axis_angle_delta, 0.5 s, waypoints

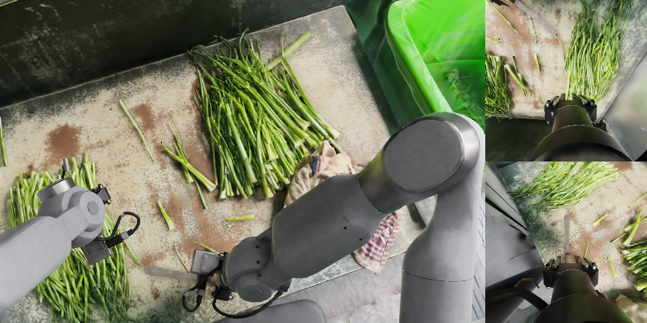R 272 53 13, 10 25 -96, 93 -36 0, 39. L 479 270 102, 38 11 -92, -28 96 0, 19. Camera 136 20 1163, 32 -7 -95, -21 -98 0

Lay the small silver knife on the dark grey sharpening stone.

right position: 0.1 0.2 0.0; rotation: -0.44 -0.90 0.02 0.1; gripper: 3.8
left position: 0.0 0.0 0.0; gripper: 1.8
